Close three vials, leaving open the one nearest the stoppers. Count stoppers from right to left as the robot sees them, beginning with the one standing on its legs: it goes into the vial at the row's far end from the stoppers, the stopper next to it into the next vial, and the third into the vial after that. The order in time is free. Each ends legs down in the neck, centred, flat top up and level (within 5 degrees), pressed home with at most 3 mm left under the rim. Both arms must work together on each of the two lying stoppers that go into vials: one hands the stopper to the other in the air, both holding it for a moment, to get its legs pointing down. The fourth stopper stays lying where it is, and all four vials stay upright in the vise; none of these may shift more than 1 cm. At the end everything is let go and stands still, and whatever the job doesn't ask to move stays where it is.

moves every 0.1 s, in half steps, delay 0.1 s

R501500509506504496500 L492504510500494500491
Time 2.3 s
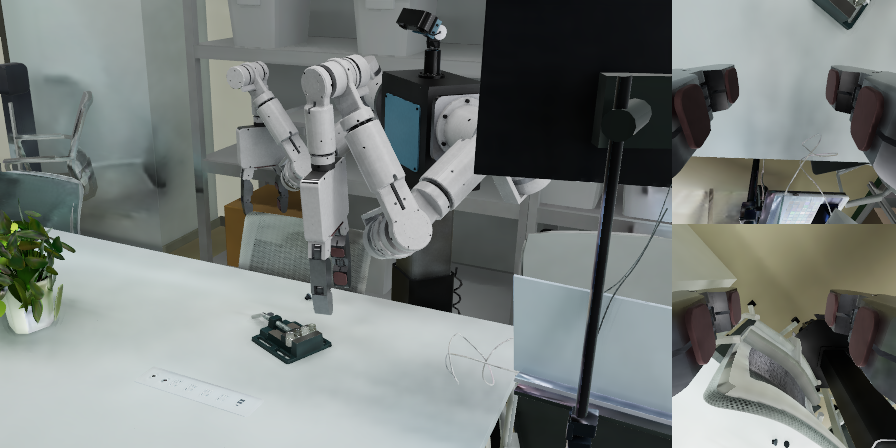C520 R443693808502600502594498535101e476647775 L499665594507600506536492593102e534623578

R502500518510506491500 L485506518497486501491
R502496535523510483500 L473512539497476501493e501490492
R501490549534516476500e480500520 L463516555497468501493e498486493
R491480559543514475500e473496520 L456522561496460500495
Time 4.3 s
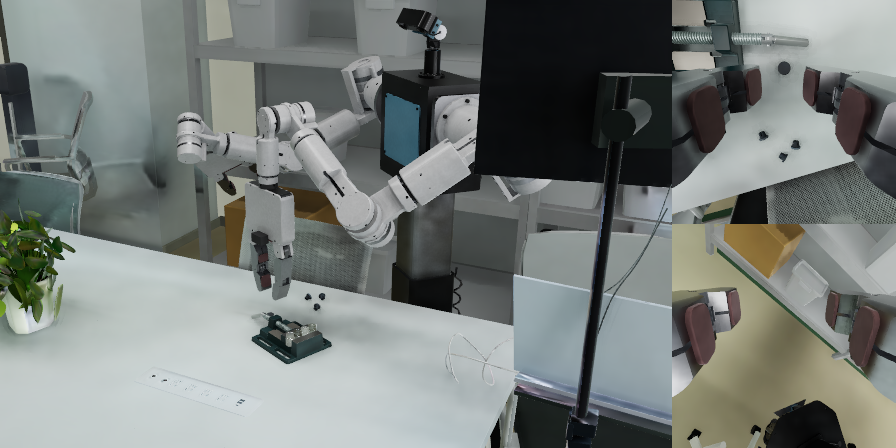C520 R426676833526562574591458503101e467640778 L459703676501600502437499578055e513632628

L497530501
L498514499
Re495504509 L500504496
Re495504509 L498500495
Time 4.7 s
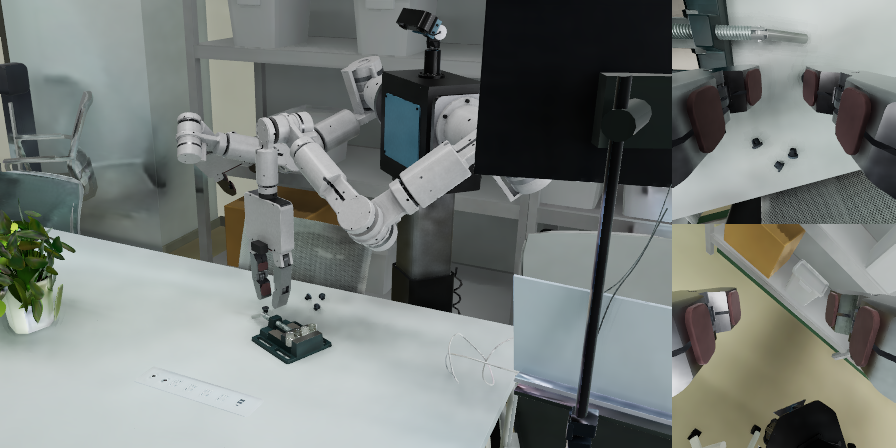C520 R426677833526562574591458504101e466640778 L459708678501600501437500577055e514634628

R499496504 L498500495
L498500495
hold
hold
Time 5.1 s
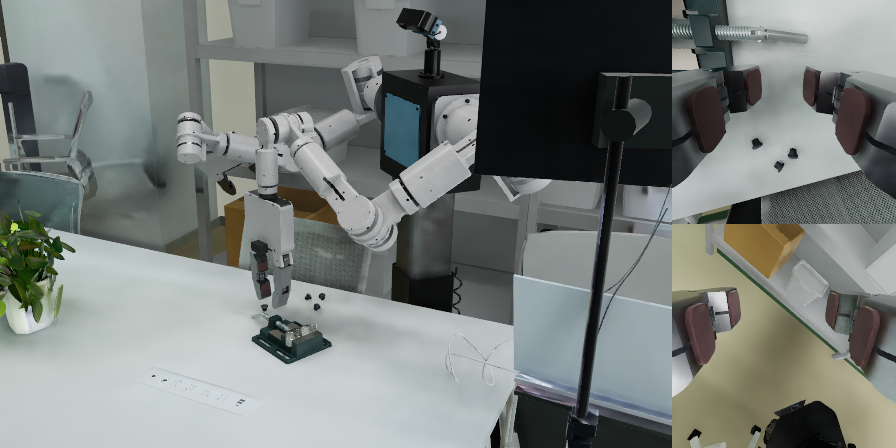C520 R426676833526562574591459503101e466640779 L459708677501600501437500577055e514634628

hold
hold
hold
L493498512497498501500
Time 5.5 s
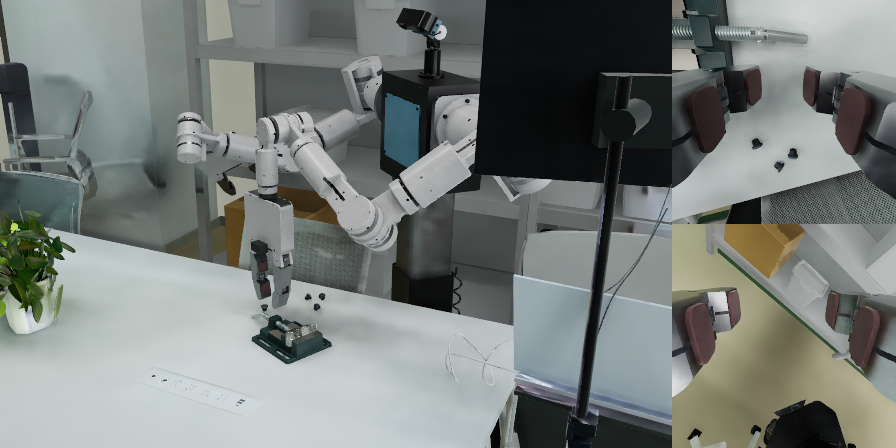C520 R426676833525562574591459504101e466640779 L459708677501600501437500577055e513634629

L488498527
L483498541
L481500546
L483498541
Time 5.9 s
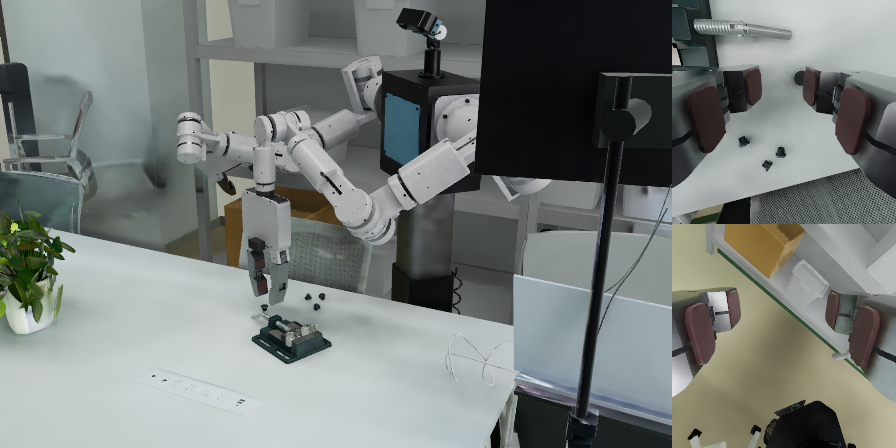C520 R426676833526562574591459503101e466640779 L455708685500600500436500577055e512631635

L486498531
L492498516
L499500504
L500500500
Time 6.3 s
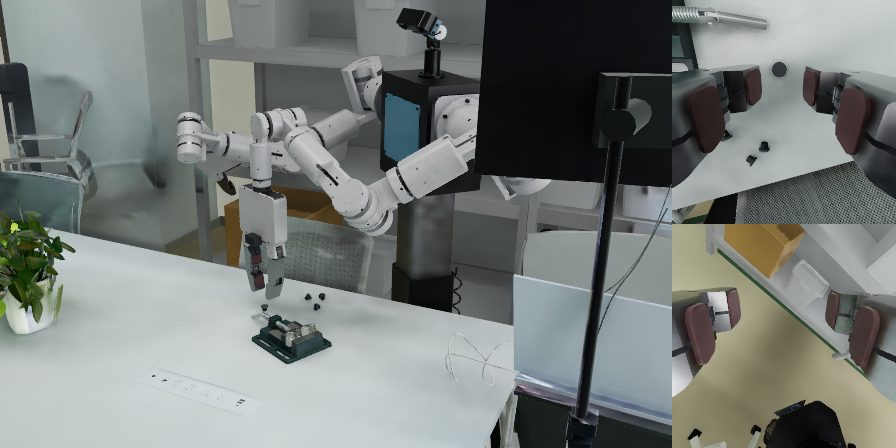C520 R426676833526562574591459503101e466640779 L453708689500600500436500577055e511628639

hold
L500502500500500500492
L501506498500500500492
L501512496500500500494
L501516496500500500494
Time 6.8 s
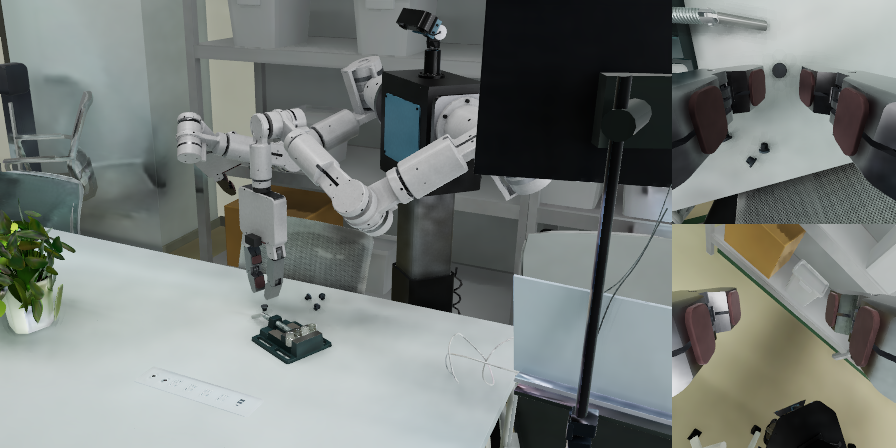C520 R426676833526562574591459503101e466640779 L453709689500600500436500577043e511629639

L501520496
L502522494
L501524496
L501524496
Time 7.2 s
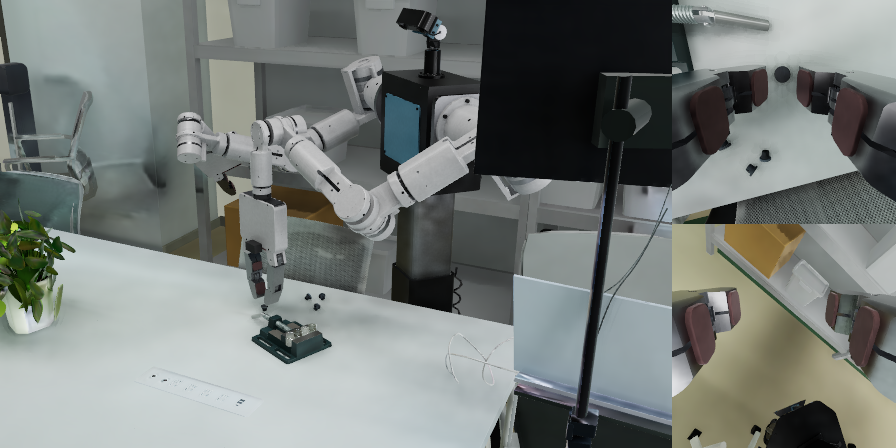C520 R426676833526562574591459503101e466640779 L454713688500600500436500577041e512631638

L501520496
L501518498
L500514500
L500508500
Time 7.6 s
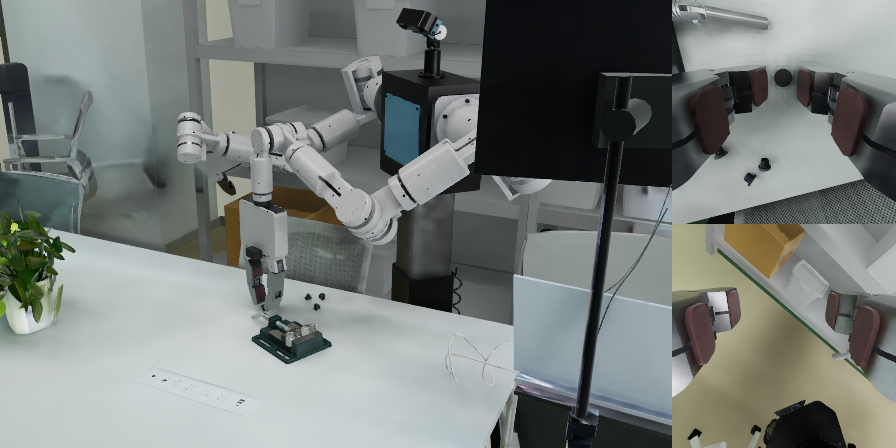C520 R426676833526562574591459503101e466640779 L454717688500600500436500577041e513634637

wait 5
L500502500
hold
hold
hold
L500502500
hold
hold
L500502500
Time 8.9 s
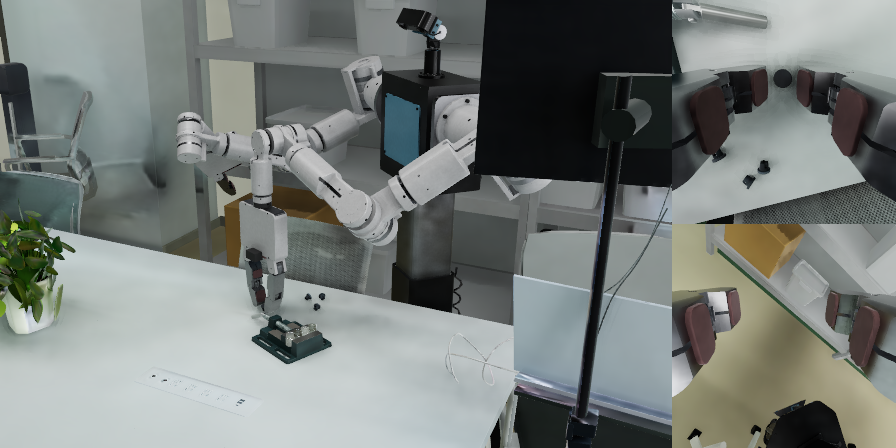C520 R426676833526562574591459503101e466640779 L454718688500600500436500577041e513634637

hold
hold
L500502500
hold
hold
L500502500
hold
hold
L500502500
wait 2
L500502500
Le504508508
L500502500e504508508
L501502503
L500502500
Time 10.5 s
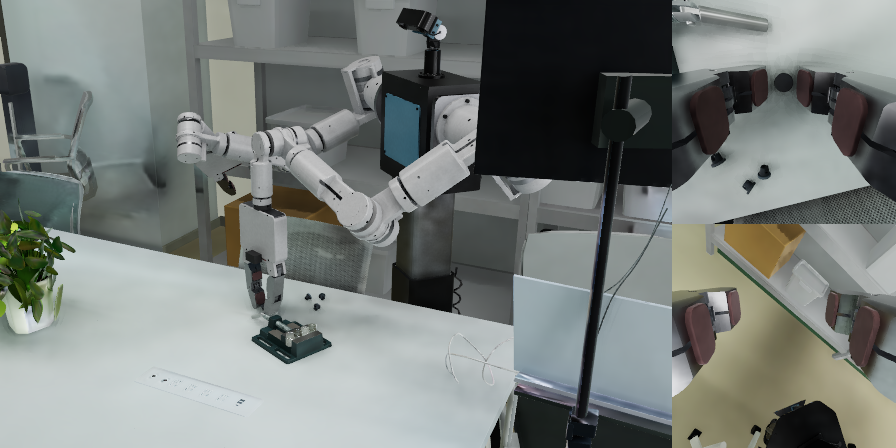C520 R426676833526562574591459503101e466640779 L453719687500600500436500577041e513635638

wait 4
L500498500
L500496500
hold
L500498500500500500493
L498496499500500500493
L498498499500500500495
L500500500500500500495
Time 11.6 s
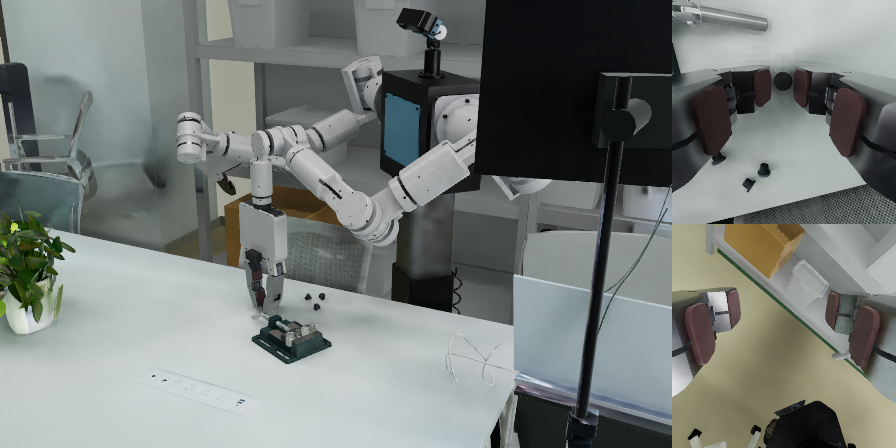C520 R426676833526562574591459503101e466640779 L453719687500600500436500577029e513635638

hold
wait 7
L500500500500500500495
L500500500500500500495
hold
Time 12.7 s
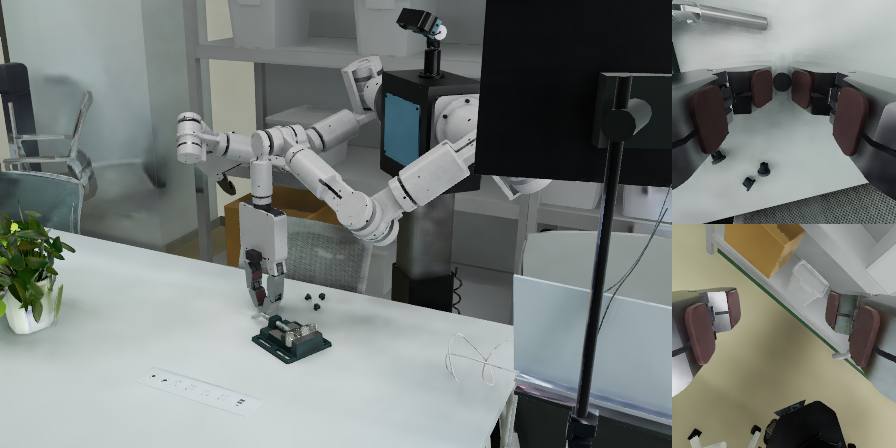C520 R426676833526562574591459503101e466640779 L453719687500600500436500577024e513635638

hold
hold
hold
hold
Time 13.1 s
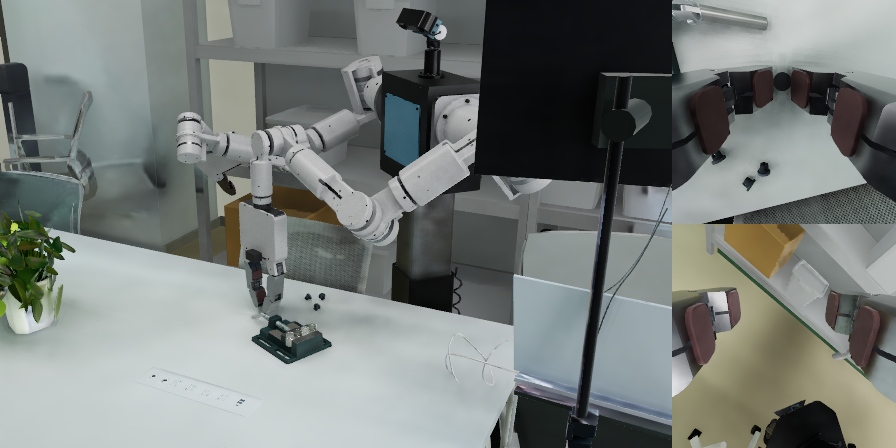C520 R426676833526562574591459503101e466640779 L453719687500600500436500577024e513635638

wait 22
L500500500500500500496
hold
hold
hold
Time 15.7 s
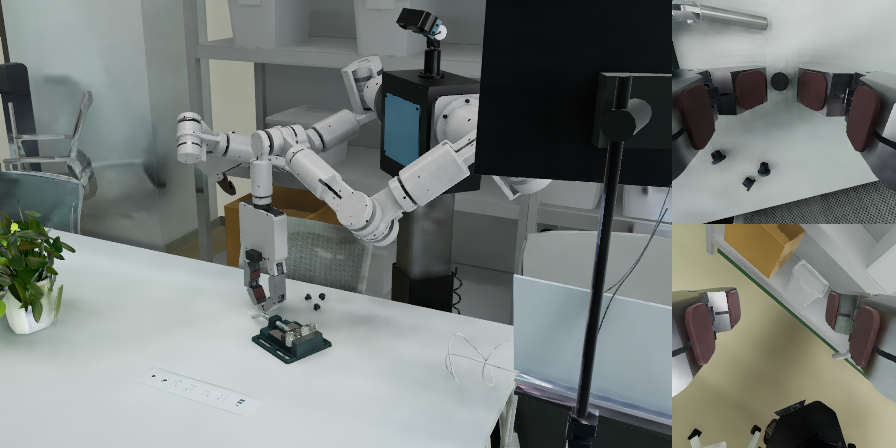C520 R426676833526562574591459503101e466640779 L453719687500600500436500577019e513635638

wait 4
L500498500
L500496500
L498494499
L500492500
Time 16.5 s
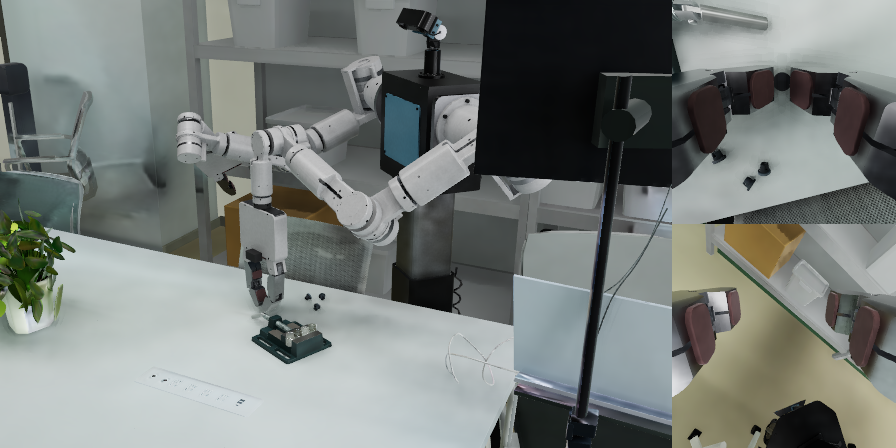C520 R426676833526562574591459503101e466640779 L453718687500600500436500577019e513635638

L500492500
L500492500
L500492500
L500494500
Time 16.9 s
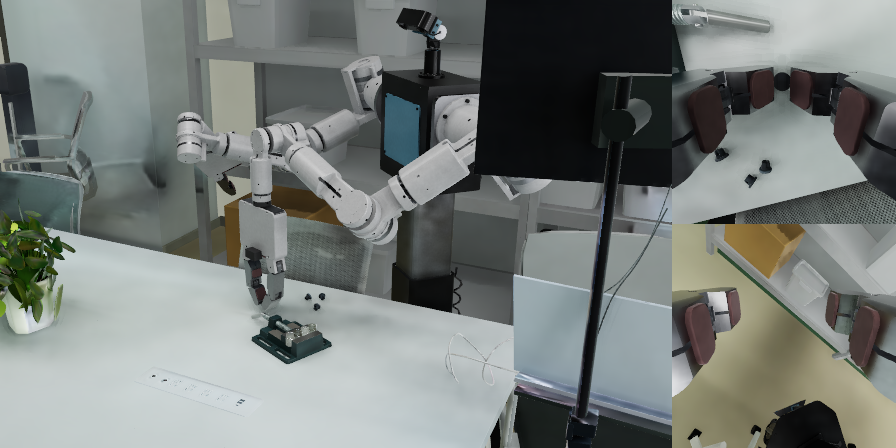C520 R426676833526562574591459503101e466640779 L453717687500600500436500577019e513634638

hold
hold
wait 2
L501492496
L503484492
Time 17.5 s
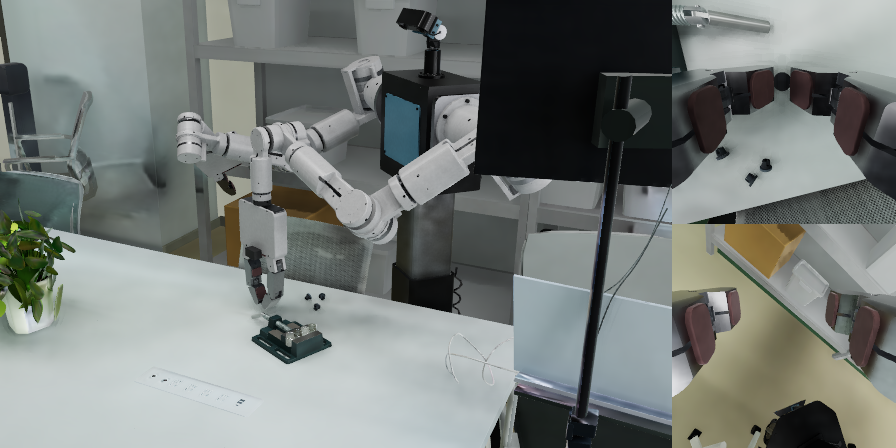C520 R426676833526562574591459503101e466640779 L454716687500600500436500577019e513634637

L506472485
L508460477
L515454465
L521452454
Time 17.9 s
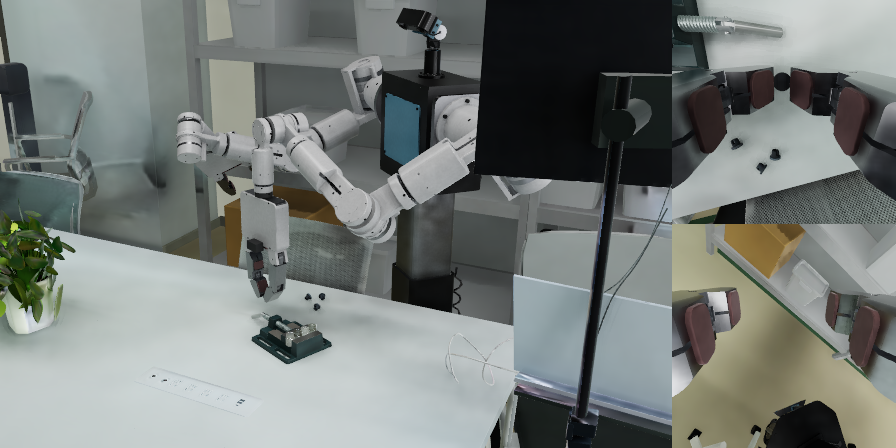C520 R426676833526562574591459503101e466640779 L456708682500600500436500577019e513633633

L526462441
L529470434e510500433
L531478426e514504426
L532482418
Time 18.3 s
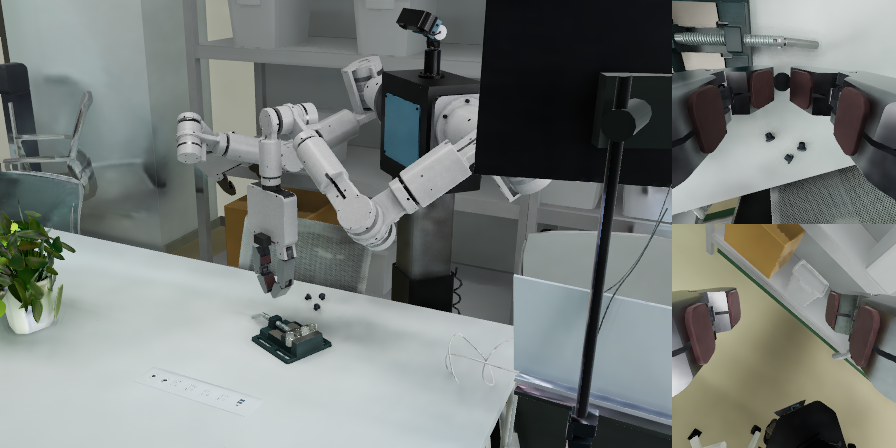C520 R426676833526562574591459503101e466640779 L463700668500600500436500577019e515634622

L536490420
L538496420
L538502420
L538506420
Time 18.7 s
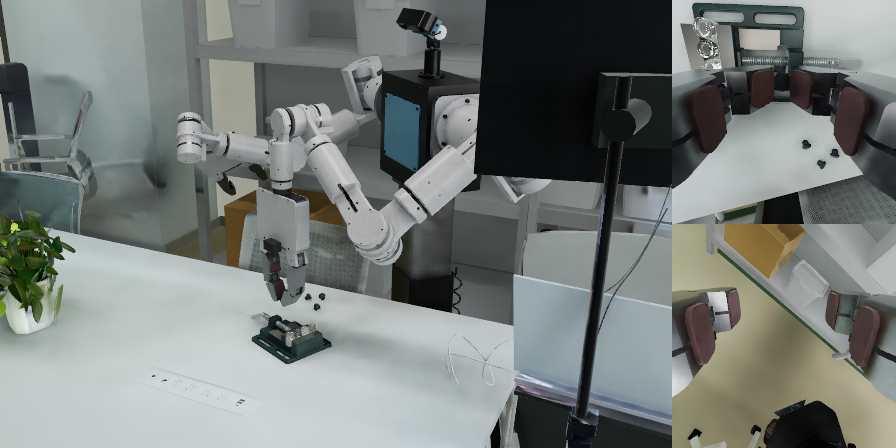C520 R426676833526562574591459503101e466640779 L471699651500600500436500577019e520637609

L533510427
L530510436
L522508451
L516506463
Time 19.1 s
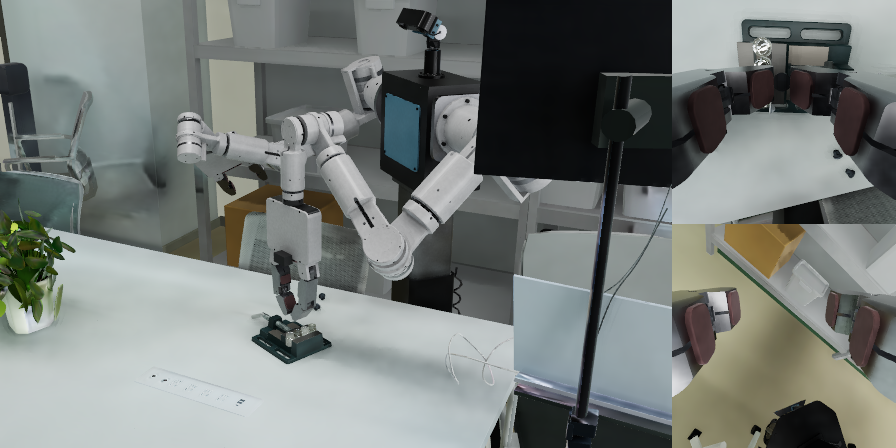C520 R426676833526562574591459503101e466640779 L477701637500600500436500577019e527641599

L510504478
L507502488
L504502495
hold
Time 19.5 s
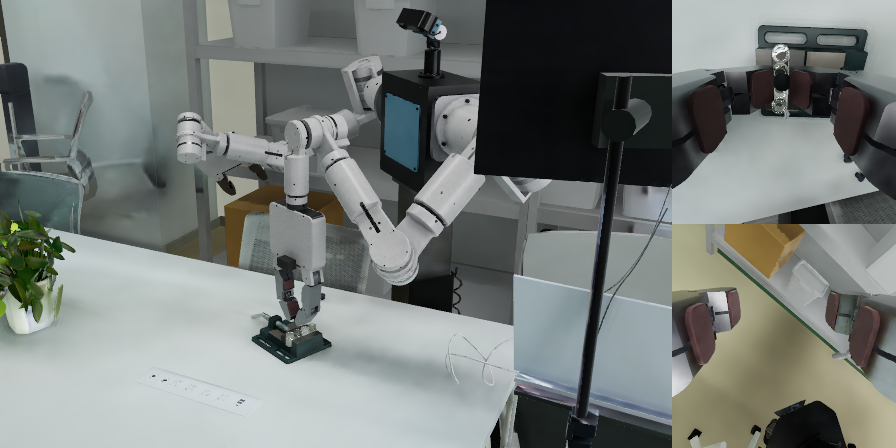C520 R426676833526562574591459503101e466640779 L479701634500600500436500577019e529642596

hold
hold
L497500497
L494500493502502501500
L489500490
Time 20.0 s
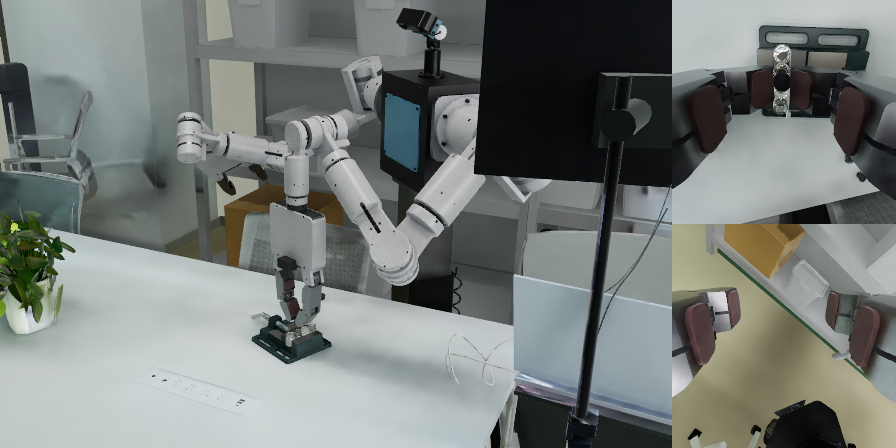C520 R426676833526562574591459503101e466640779 L478701634500600500436500577019e529642596

L484500486501502498500
L482500485
L482500485500502500500
L490500488
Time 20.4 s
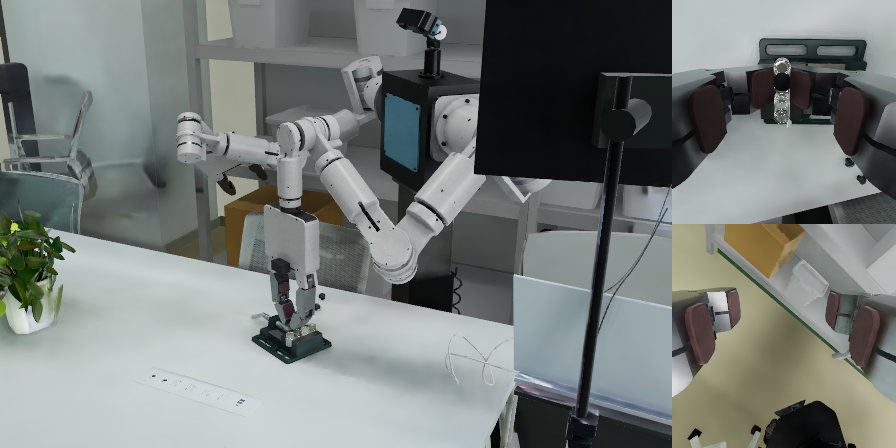C520 R426676833526562574591459503101e466640779 L475702631501600501438500578019e529640594

L495500492
L497502497
L498504499
L500506500
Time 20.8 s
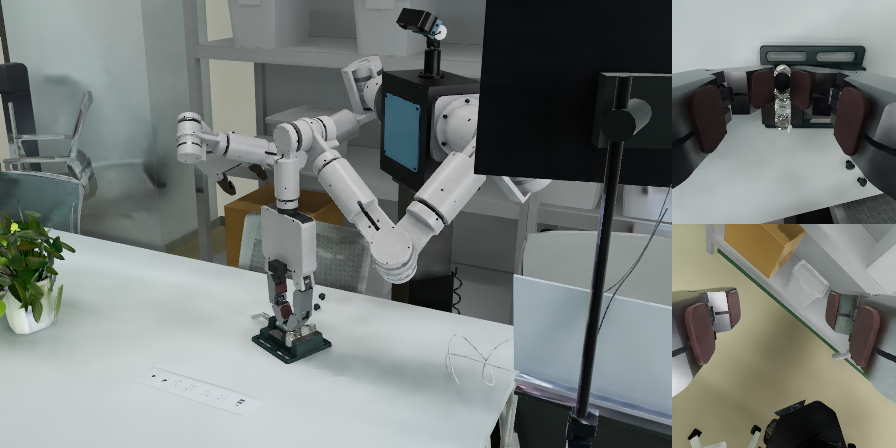C520 R426676833526562574591459503101e466640779 L474702630501600501438500579019e529640593

L500508500
L500506500
L500504500
hold
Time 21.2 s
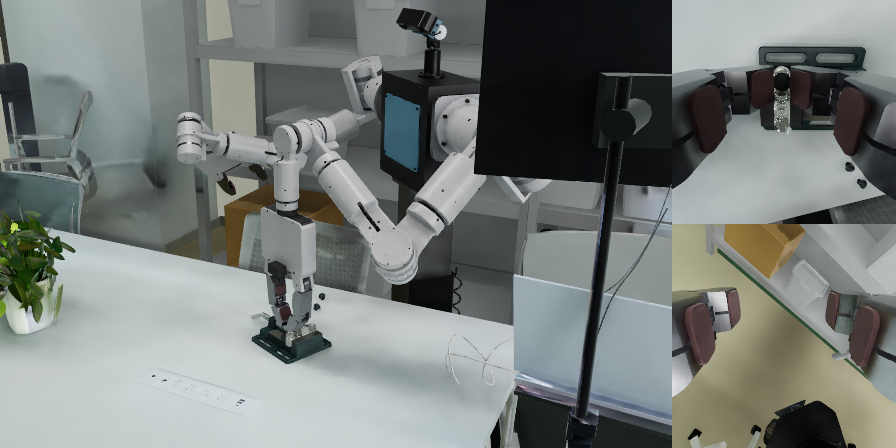C520 R426676833526562574591459503101e466640779 L474703630500600501438499579019e530640593

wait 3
L501502498
L501504498500502500500
L503504499
L503504499
L500504500
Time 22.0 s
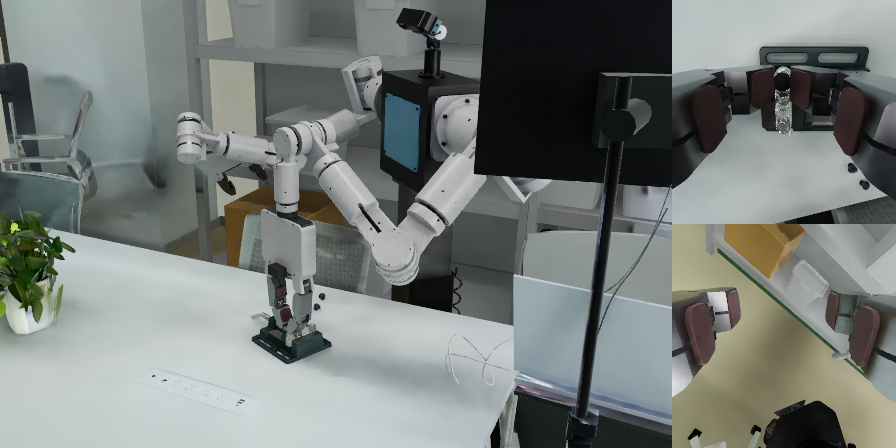C520 R426676833526562574591459503101e466640779 L474704630501600501439499579019e530640593

hold
L500504500
L500504500
L500504500
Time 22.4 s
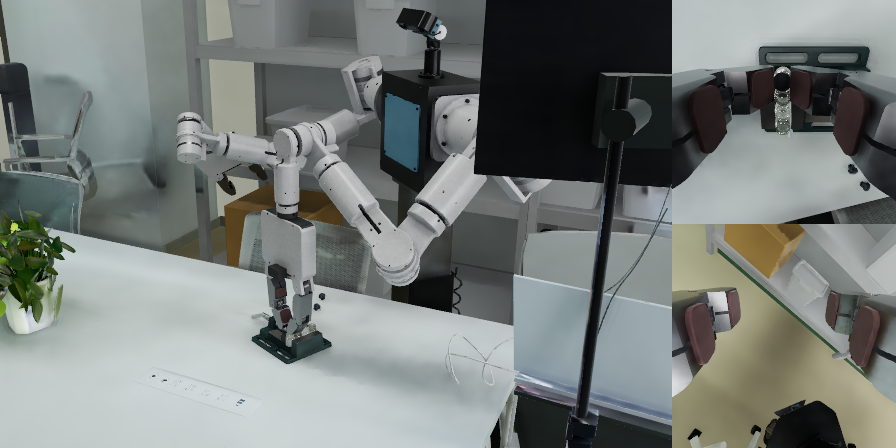C520 R426676833526562574591459503101e466640779 L474704630501600501439499579019e530641593

L501504498
L501504498
L500504500
L500504500
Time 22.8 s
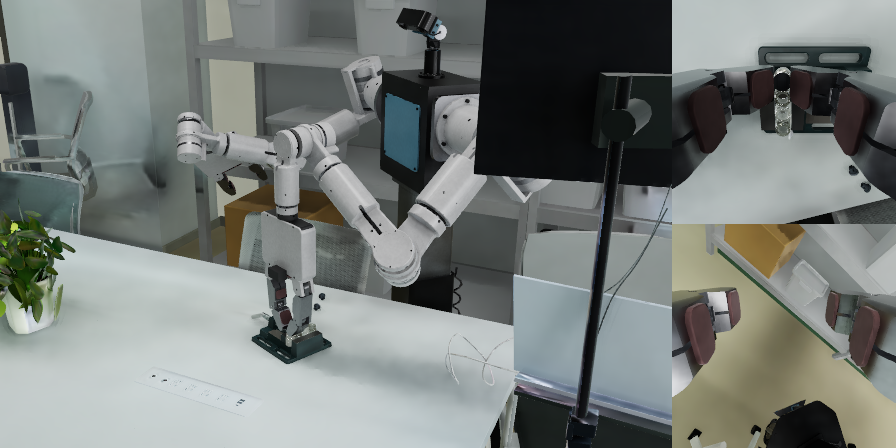C520 R426676833526562574591459503101e466640779 L474705630501600501439499579019e531641593

L500504500
hold
L500504500
L500504500
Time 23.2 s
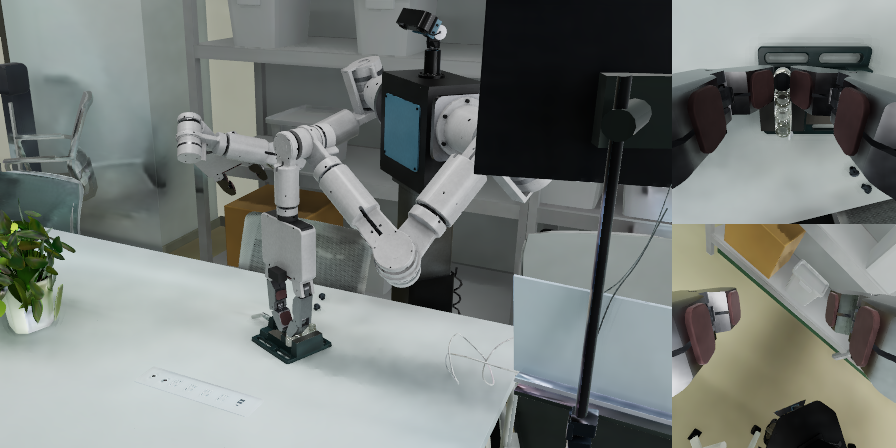C520 R426676833526562574591459503101e466640779 L474706630501600501439499579019e531642593

L500504500
L500504500
L500504500
L501504498
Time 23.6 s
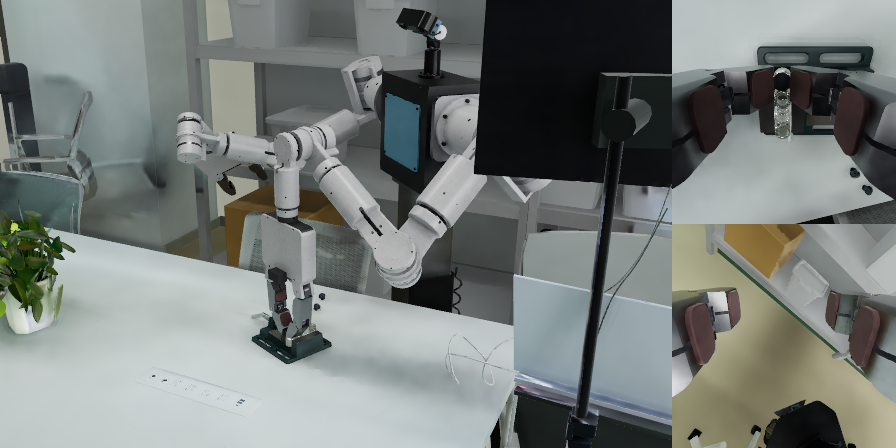C520 R426676833526562574591459503101e466640779 L474707630501600501439499579019e531642593

L501504498
hold
hold
hold
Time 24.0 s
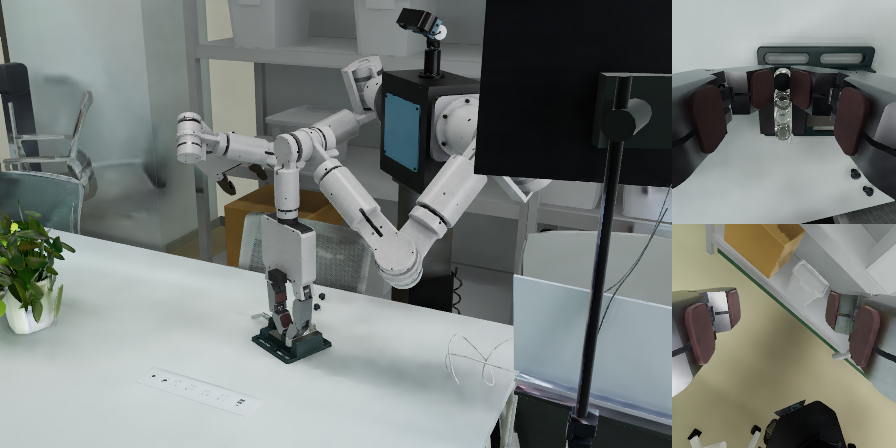C520 R426676833526562574591459503101e466640779 L474707630501600501439499579019e531642593

hold
L500500500500500500515
L500500500499500502515
hold
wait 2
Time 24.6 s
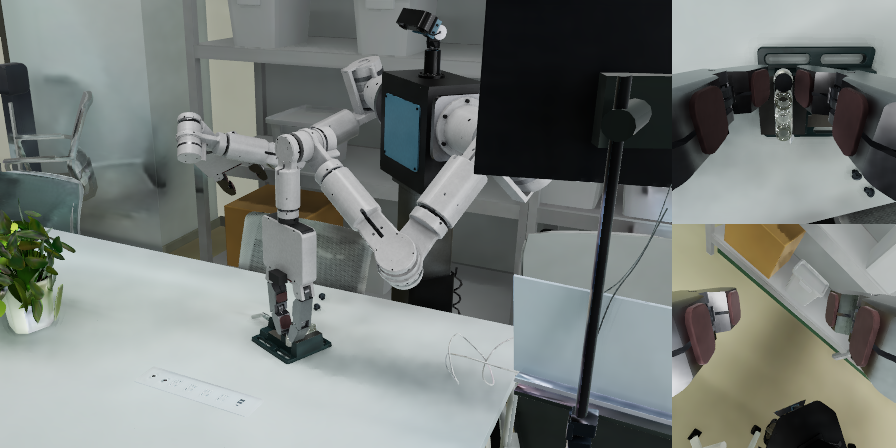C520 R426676833526562574591459503101e466640779 L474707629500600501439499579033e532643593

hold
hold
hold
L500500500500500500508
L500500500500500500508
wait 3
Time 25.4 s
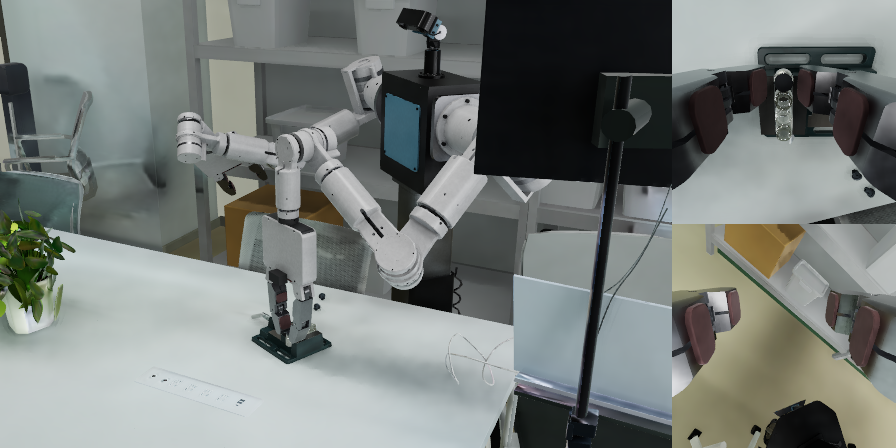C520 R426676833526562574591459503101e466640779 L474707629500600501439499579041e532642593

hold
L500496500
L500490500
L499482502
L501476503
L501480503
L499486502
